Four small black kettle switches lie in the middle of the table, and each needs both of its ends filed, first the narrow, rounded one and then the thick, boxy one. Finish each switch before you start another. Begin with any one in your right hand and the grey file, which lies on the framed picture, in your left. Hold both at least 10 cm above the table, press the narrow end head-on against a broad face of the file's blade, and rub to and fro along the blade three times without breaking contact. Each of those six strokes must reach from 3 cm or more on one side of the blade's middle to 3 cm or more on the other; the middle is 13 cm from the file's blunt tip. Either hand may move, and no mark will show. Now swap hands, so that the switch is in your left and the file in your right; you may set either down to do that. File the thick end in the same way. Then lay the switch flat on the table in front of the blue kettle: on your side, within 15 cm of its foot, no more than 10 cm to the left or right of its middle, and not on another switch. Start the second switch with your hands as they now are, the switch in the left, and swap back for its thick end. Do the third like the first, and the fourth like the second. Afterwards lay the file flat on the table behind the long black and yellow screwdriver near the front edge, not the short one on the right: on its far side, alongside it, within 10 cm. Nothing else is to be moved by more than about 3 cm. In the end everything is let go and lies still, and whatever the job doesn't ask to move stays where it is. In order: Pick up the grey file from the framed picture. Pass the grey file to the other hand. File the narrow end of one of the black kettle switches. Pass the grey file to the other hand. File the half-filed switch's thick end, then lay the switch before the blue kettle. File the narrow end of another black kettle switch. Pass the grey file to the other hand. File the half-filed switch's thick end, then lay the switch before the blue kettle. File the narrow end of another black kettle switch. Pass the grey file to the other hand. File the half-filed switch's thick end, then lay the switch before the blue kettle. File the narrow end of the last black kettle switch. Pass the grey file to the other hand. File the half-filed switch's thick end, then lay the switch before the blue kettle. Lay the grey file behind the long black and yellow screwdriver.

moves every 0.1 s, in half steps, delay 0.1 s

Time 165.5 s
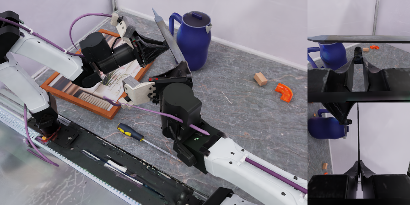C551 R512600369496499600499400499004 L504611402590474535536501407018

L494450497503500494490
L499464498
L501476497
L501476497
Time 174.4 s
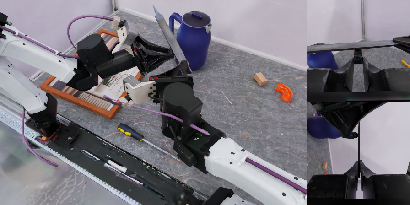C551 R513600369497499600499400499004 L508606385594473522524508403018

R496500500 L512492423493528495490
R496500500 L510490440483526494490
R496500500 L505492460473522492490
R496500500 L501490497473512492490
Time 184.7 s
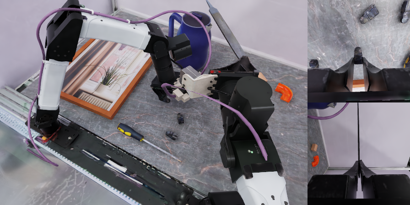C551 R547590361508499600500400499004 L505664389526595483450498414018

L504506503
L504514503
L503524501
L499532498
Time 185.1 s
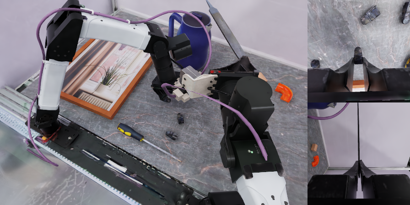C551 R547590361508499600500400499004 L506664390527595484450499414018

L499534498
L499534498
L502528499
L500526500
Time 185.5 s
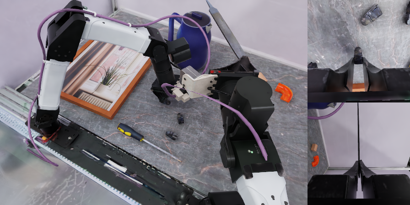C551 R547590361508499600500400499004 L506668390527595484450500414018

L500526500
L499528498
L499526498
L499520498
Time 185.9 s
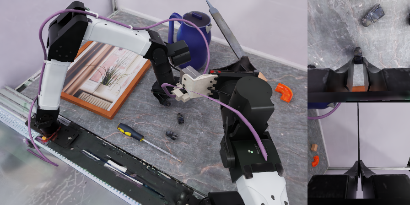C551 R547590361508499600500400499004 L506670390528595484450500414018

L497514499
L497510499
L495510498
L495510498
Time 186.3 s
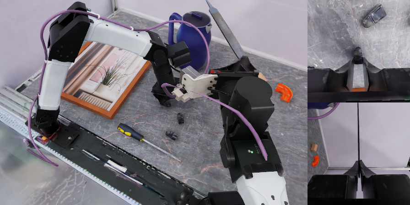C551 R547590361508499600500400499004 L506671390528595484450500414018

L496510497
L497506499
hold
hold
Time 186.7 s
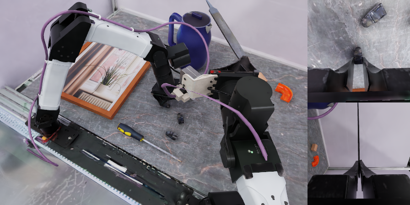C551 R547590361508499600500400499004 L506672390527595484450499414018

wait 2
L499500498499500498526
L499500498499500498526
L499498498500500500524
L503494498
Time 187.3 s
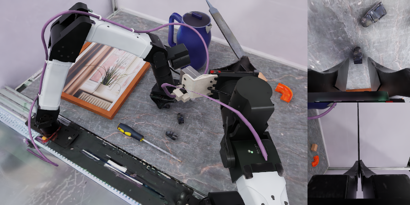C551 R547590361508499600500400499004 L505673390527595483450499414042

L504494500
L503494501
L504494503
L503492501
L504492500
L504472500
L503452501
L499428503501500493514
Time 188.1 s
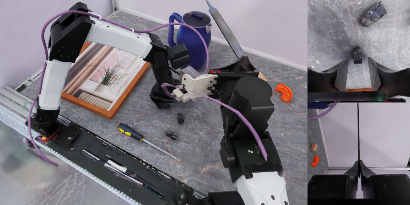C551 R547590361508499600500400499004 L505672390527595483450499414043

L492412502499502487514
L478406501501506472510
L473402501502512458500
L464414502503514448500
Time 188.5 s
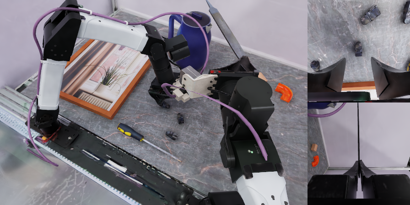C551 R547590361508499600500400499004 L505663390532593484449503414057

L470426503505518443500
L483436503508520441500
L490436503512522439500
L493434504516522438500
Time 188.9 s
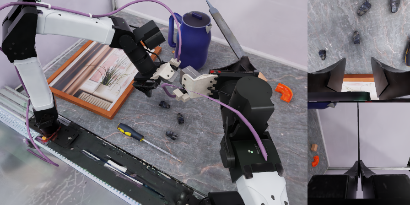C551 R547590361508499600500400499004 L496653391551584484446517417057

L493432504518522437500
L493428504522522437500
L493428504523522439500
R493506504500492500497 L490430503527522442500
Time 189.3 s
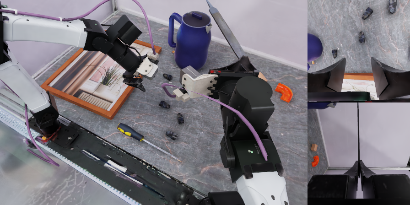C551 R547589361508499600500400499004 L492646392570570485447537424057

R487512510500484500496 L490430503530522442500
R475526521500468500496 L487434501533522443500
R463540532500456500496 L487432501535522444500
R450556542500444500496 L485432502537522447500
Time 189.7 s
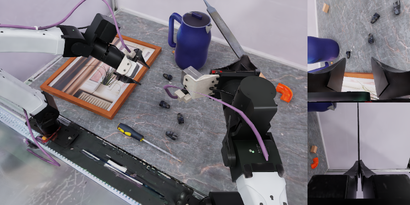C551 R547589362503498600500400498004 L488638393584553488453559434057

R436570545498434501496 L485432502540522448500
R429576546496430500496 L484432500541522450500
R427572541497428502496 L482436496544520451500
R427562534499428503497 L482436496546520454500
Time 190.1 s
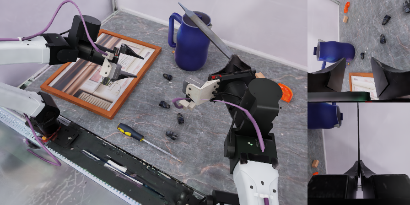C551 R542596369479498598501400498004 L484630394593535489464578449057

R429560528499430503497 L482434496548520455500
R434552521501432502496 L486436499546518459500
R439550513501440502497 L489444497544516464500
R447552507498448501496 L493454495538514470500
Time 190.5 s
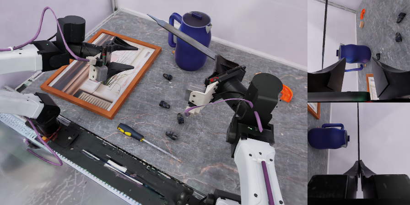C551 R535602376451498587502400499004 L481621396598519489478592468057

R456548499497460502496 L497460495536512473500
R468546495494468501496 L501466497530510476500
R477546495490476503497 L504470500528508480500
R484548495489482504496 L505476502526506481500
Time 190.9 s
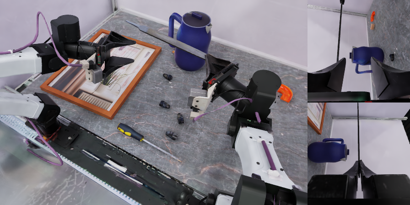C551 R529604378435496576501400495004 L481615396599510486488598483057

R489546497487486505496 L504486503519504485500
R494542497485492506496 L505490504518504488500
R497542495485496506497 L505490504518504488500
R500540496483498507497 L507490505517504489500
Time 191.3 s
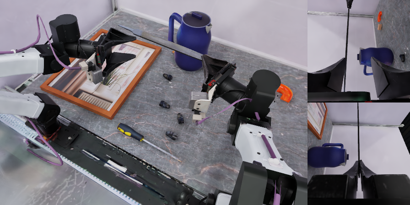C551 R527605378429495571500400493004 L482612396599504484495600493057

R501542497483498507497 L505494504511502491500
R503546496482500508496 L501500502508500493500
R503544498482500508497 L498502501504500495500
R502540499483500507496 L498506501
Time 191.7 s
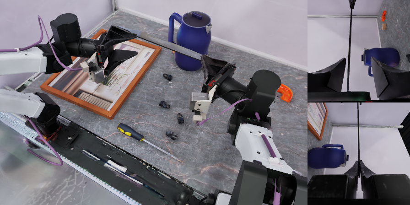C551 R527605378429495570501400494004 L483610397599502483498600498057

R502532499487500505496 L498510501
R500522500490500503496 L498512501
R500512500494500501497 L498512501
R500504500 L498506501
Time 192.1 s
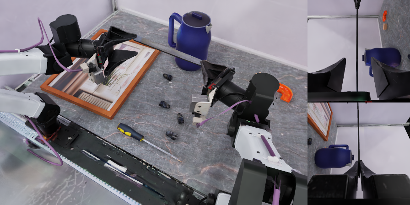C551 R528609378429498570503400500004 L483611397599501483499600499057

hold
R500496500
R500494500
R500492500
